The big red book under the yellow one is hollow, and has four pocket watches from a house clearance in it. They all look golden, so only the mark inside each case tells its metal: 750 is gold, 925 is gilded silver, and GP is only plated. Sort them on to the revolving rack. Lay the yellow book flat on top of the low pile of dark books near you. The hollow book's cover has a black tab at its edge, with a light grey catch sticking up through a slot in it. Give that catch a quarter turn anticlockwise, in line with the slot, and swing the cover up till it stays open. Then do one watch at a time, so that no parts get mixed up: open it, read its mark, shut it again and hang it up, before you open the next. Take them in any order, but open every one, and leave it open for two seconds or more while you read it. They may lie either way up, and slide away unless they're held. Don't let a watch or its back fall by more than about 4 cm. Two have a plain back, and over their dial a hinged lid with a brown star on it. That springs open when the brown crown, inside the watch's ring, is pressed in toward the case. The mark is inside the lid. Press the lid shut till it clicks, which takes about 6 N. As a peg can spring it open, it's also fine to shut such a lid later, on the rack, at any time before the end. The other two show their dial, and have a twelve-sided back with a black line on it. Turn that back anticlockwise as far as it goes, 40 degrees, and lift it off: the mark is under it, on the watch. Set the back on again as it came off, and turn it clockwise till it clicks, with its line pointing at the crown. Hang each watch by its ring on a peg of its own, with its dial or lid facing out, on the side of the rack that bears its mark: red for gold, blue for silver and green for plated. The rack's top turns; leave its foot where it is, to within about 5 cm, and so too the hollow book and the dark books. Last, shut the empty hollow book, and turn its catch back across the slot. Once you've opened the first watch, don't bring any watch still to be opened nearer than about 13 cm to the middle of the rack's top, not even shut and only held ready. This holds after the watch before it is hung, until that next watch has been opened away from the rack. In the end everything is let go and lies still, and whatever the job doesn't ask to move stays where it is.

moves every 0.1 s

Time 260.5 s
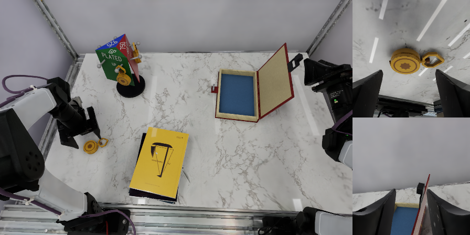C561 R593609352491474596594529517047 L411673317499600502591500542081

L501519494499497499500
L501517494499497499500
L501515496498497499500
L501515496498498499500
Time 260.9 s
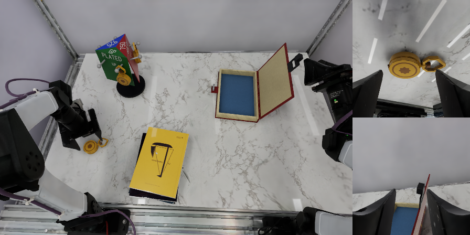C561 R593609352491474596594529517047 L411676316499600503590500543081

L501516494497498499500
L502518492496499499500
L502517491495499498500
L501515492496499498500
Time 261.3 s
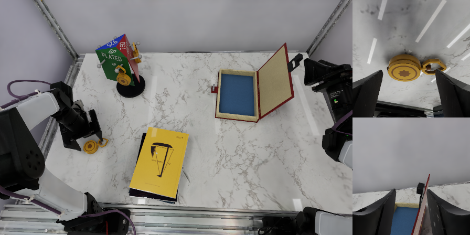C561 R593609352491474596594529517047 L411677316499600502590500543081

L501513493496499499500
L501511494497499499500
L501511493497499499500
L501511493497499499500
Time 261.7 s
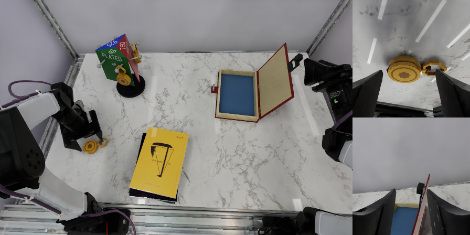C561 R593609352491474596594529517047 L412678316499600502590500543081

L501510493497499499500
L500506496
L499502499
hold
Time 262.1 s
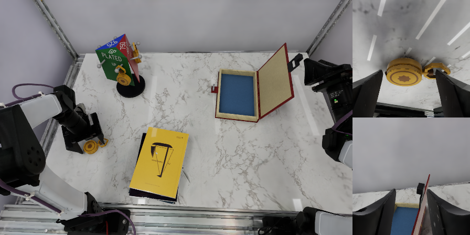C561 R593609352491473596594529517047 L412680314500600500590500544081

hold
hold
hold
hold
hold
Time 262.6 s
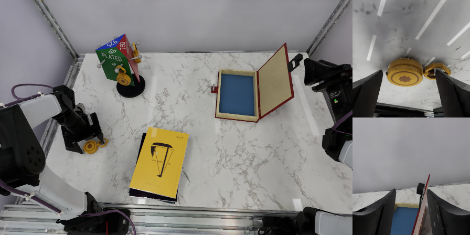C561 R593609352491473596594529517047 L412680314500600500590500544081

L500499500500500500473
L500499500500500500473
L500499500500500500480
L500499500500500500489
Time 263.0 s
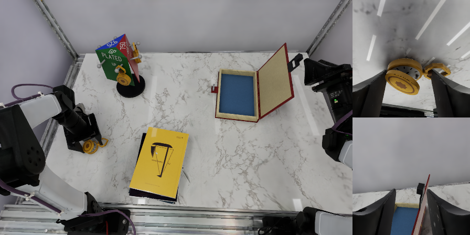C561 R593609352491473596594529517047 L412680314500600500590500544066

L500499500500500500489
L500499500500500500489
L499497499499500502514
L498495498497501504506
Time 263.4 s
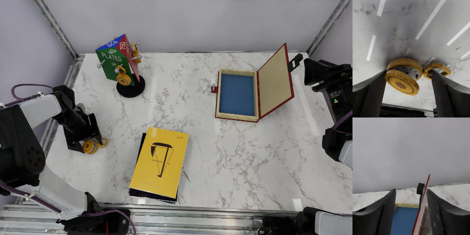C561 R593609352491473596594529517047 L412680314500600500590500544071

L497495498497500504520
L497495499497500504512
L497496500498500504512
L499496502499501503500
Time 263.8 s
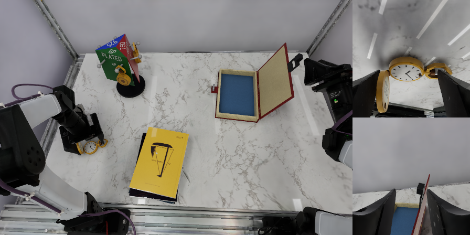C561 R593609352491473596594529517047 L411680313498600498589503545087

L499496503499501503500
L499496502499501503500
L499496503500502503500
L498497503
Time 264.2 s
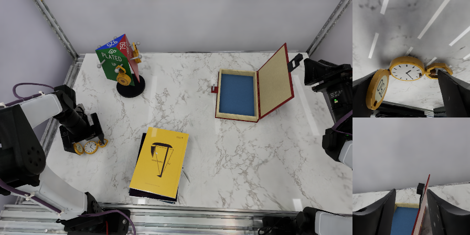C561 R593609352491473596594529517047 L411680313497600497589504545087

L498497503
L499497503
L499498503
L500498503
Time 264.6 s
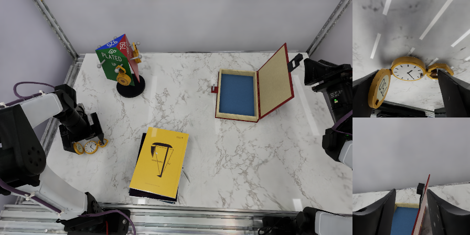C561 R593609352491473596594529517047 L411680314495600497589506545087

L501499502
L501499501
hold
hold
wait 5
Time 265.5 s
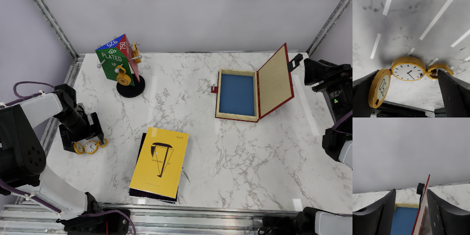C561 R593609352491473596594529517047 L411679314495600497589506545087

hold
hold
hold
hold
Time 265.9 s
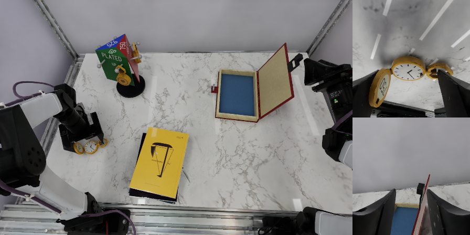C561 R593609352491473596594529517047 L411679314495600498589506544087

hold
hold
hold
hold
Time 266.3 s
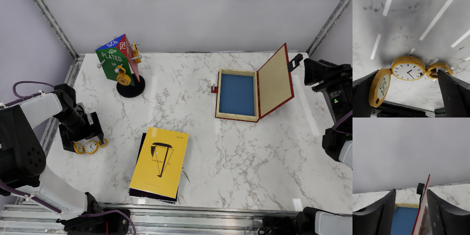C561 R593609352491473596594529517047 L411679314495600498589506544087

hold
hold
hold
hold
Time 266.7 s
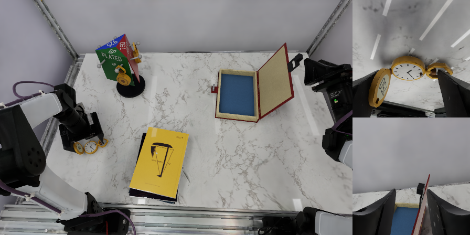C561 R593609352491473596594529517047 L411679314495600498589506544087

hold
hold
hold
hold
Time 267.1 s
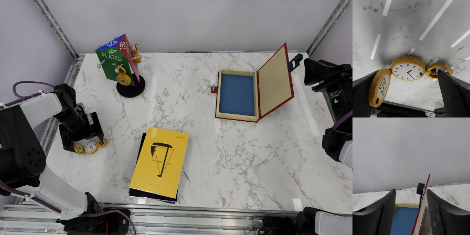C561 R593609352491473596594529517047 L411679314495600498589506544087

hold
L498501499497505504500
L497501498494510508500
L497498497491508514500
L497495497489503518500
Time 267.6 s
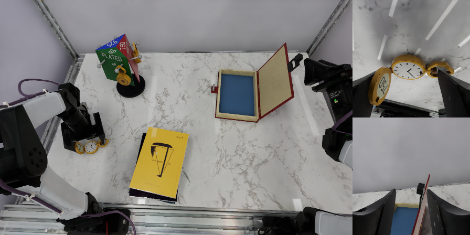C561 R593609352491473596594529517047 L411679314489599496592512538087

L497494499489500521500
L496494500489497523500
L496496499488495524493
L497496499488495525493
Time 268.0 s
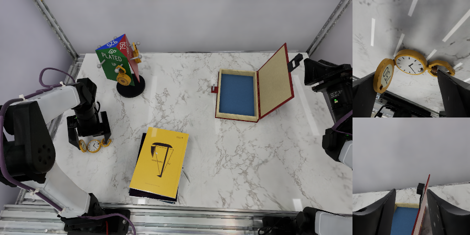C561 R593609352491473596594529517047 L414676315472595489589530533083

L499497500489495525483
L500498501490495525488
L502503502494495518479
L504508503497495511487
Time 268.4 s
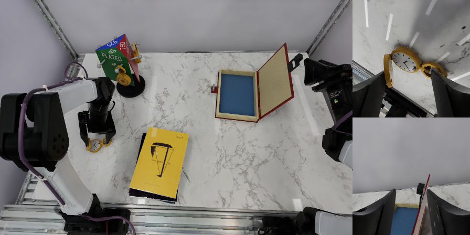C561 R593609352491473596594529517047 L417676317458589482583546531062

L504510502499495506479
L504510503499496504487
L505510504499497503481
L505510504499497503489
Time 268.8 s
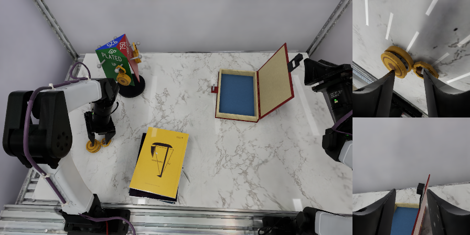C561 R593609352491473596594529517047 L419678317457588481582547533040

L504509503499497503488
L503509503499497503495
L500512500501498499495
L498514498502498495500
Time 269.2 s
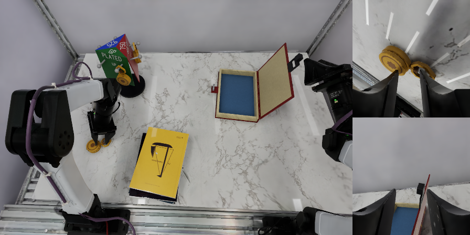C561 R593609352491473596594529517047 L419678317456588481582548533032

L498514499505499489500
L499514498507499484500
L500514499509499480500
L503515501510499477500
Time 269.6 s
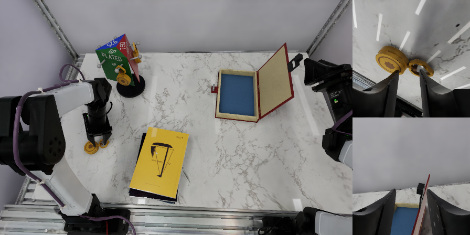C561 R593609352491473596594529517047 L418677316468594486587535536031

L504519500509500477500
L505524499507500478500
L505528497504500482500
L505532495502500486500
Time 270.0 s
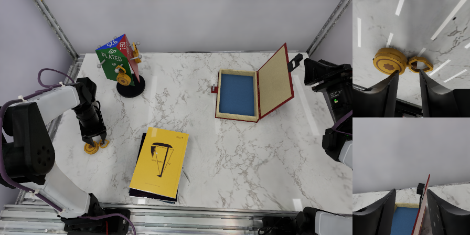C561 R593609352491473596594529517047 L418677316485599493591516538031

L505535494500500489500
L505537493499499491500
L504535495497499494500
L503532498496498497500
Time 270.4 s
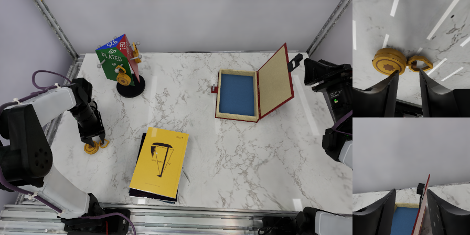C561 R593609352491473596594529517047 L418677316489599495592512538031

L503532498496498498500
L503532498496498498500
L503532497496498498500
L503532498496498498500
L503532498496498498500
L503532497496498498500
L503532497497498498500
L503532498497498498500
L502507500497499498500
L501482503498499498500
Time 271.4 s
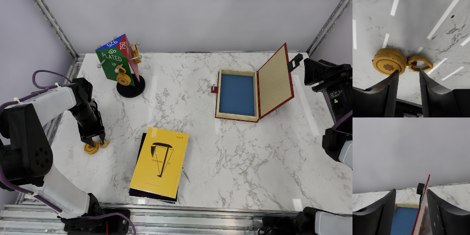C561 R593609352491473596594529517047 L418677316489599495592512538031

L507461507501502498500
L511442512506504499500
L518432515513508501500
L523427516517510502500
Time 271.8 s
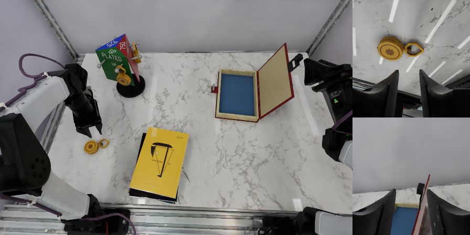C561 R593609352491473596594529517047 L421661321490599504593508535031

L525429519519511502500
L523432522519511502500
L520438527520510503500
L519442531521510504500
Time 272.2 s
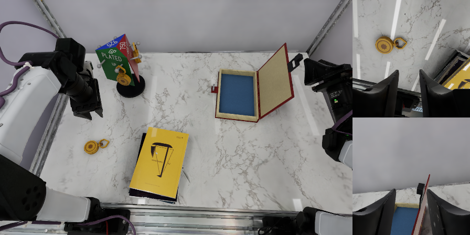C561 R593609352491473596594529517047 L429641327490597524597503525031

L523445542523510504494
L525446552525510504494
L527449562526510503486
L529453570527510503490
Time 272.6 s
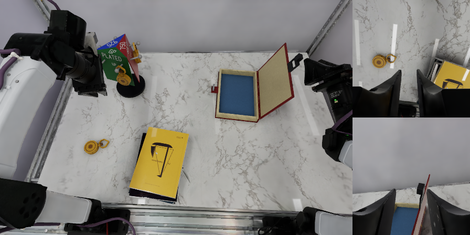C561 R593609352491473596594529517047 L439622339495587549599499512019

L531461576526510503485
L533466578526510503492
L526479574523508503487
L518489570520505502494
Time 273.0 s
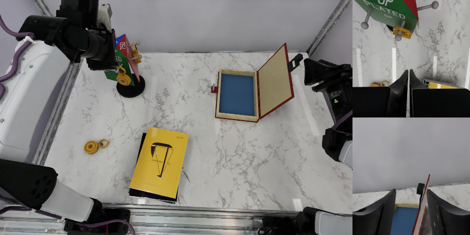C561 R593609352491473596594529517047 L449614356502576564600498500001

L506514556512502502500
L500533545506500502500
L498528533504499502500
L497522524503498501500
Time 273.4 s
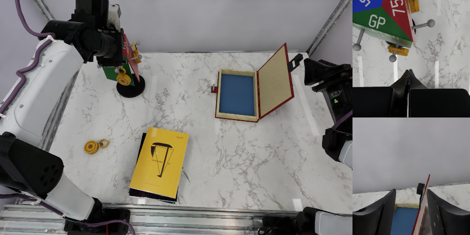C561 R593609352491473596594529517047 L451621364502575567600500497000

L496511521504498501500
L496506518504498500500
L495507516504498501500
L495507515503498501500
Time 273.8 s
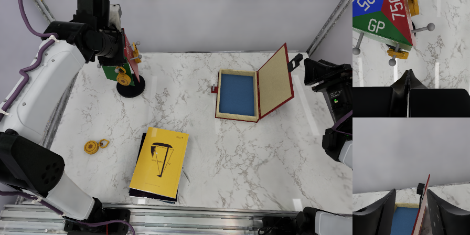C561 R593609352491473596594529517047 L451621365502574568600500497000

L496507514503498501500
L497506511
L498503507
L499499503
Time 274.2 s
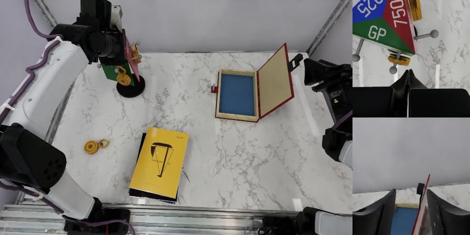C561 R593609352491473596594529517047 L450623368501573569600500498000

L499497501
hold
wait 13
L501505500501500499500
L502511501502500499500
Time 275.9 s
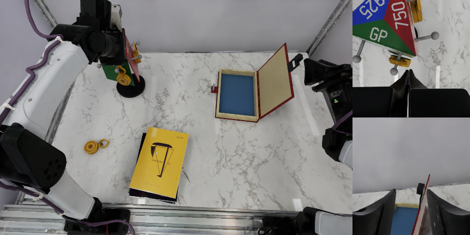C561 R593609352491473596594529517047 L450624368500572569600501499000

L502519501503499498500
L503518503504499498500
L499504503505499497500
L495491504506500497500
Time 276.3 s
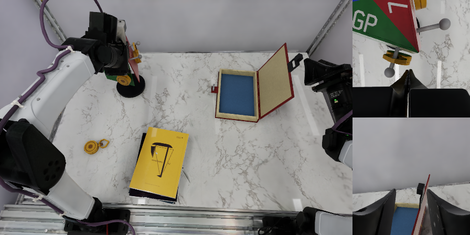C561 R593609352491473596594529517047 L450634367499576565600502499000

L490485502507502497500
L486487499506506496500
L485489498505511496500
L485490500505515497500
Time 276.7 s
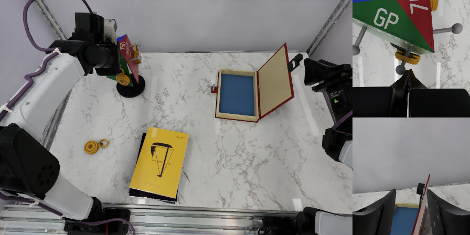C561 R593609352491473596594529517047 L443632366502574567600499497000

L484488503504517498500
L484486505504519498500
L484486507504519499500
L485485508504520499500
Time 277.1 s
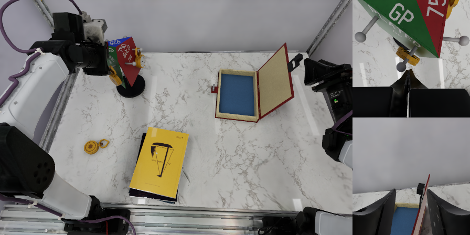C561 R593609352491473596594529517047 L435631366512574567599498485000

L484486512504515500500
L484491516503511500500
L487497518502508499500
L489500518501506498500
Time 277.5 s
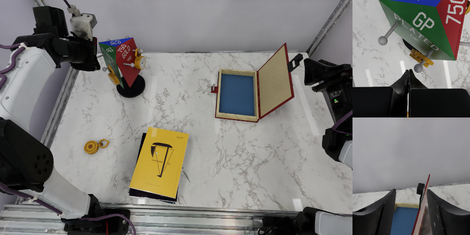C561 R593609352491473596594529517047 L427629370515572568598501478000

L498504514500505499500
L505508510500504500500
L511489502500504499500
L513470496500503498500
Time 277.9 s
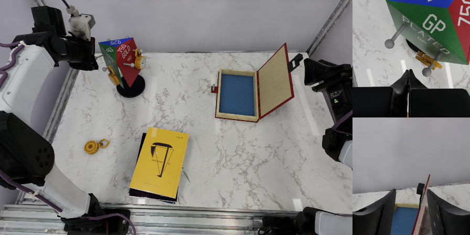C561 R593609352491473596594529517047 L425629371515573567597501477000

L514460494500503498500
L515455494501503499500
L514465489500503499500
L512474484498503499500
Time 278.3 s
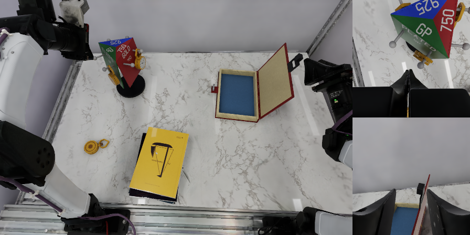C561 R593609352491473596594529517047 L427617369515571568597502476000

L509485487497503499500
L508487491
L508488496
L507490499
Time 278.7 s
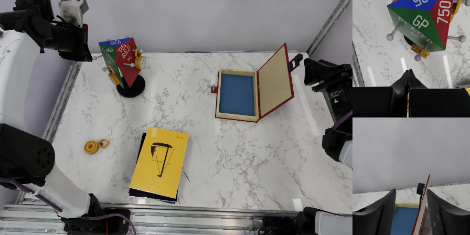C561 R593609352491473596594529517047 L427616367516574565597501476000

L507489500502502499500
L507489501503502499500
L507490502503502499500
L507493502502502499500
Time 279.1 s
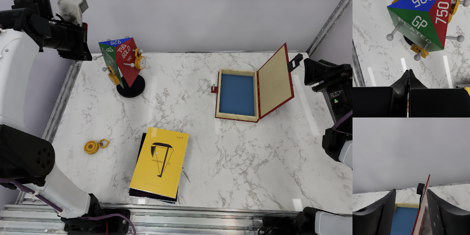C561 R593609352491473596594529517047 L427615366516574566597501475000

L506494501
L504495501
L502499500
hold
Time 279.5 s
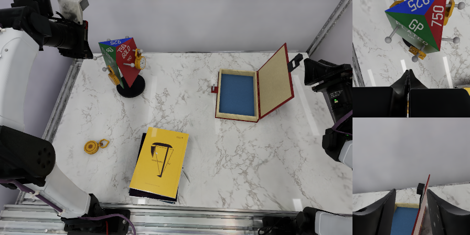C561 R593609352491473596594529517047 L429613367517573567597501474000

hold
hold
hold
L518501507502487500500
L536500515503475500500
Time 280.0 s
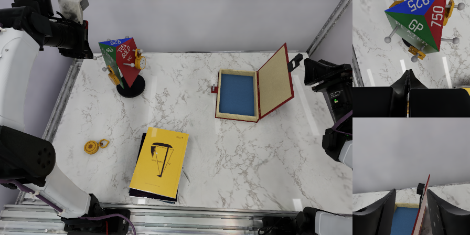C561 R593609352491473596594529517047 L431613367515573567597501477000

L551500516503466500500
L555501515503462500500
L544501515503457500500
L534501519504454501500
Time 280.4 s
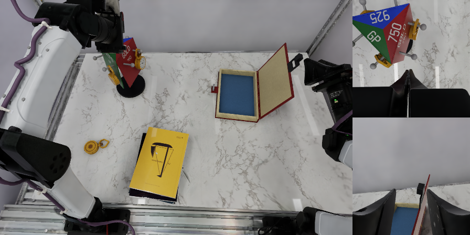C561 R593609352491473596594529517047 L455610370502570572600499498000

L522517526502462500500
L514532529501472500500
L493543525498481502500
L482544522497486503500
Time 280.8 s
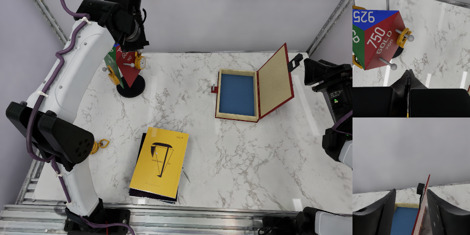C561 R593609352491473596594529517047 L464616376489570571598498518000

L483530517499490503500
L483523514500491503500
L485519512500492503500
L487520510499493503500
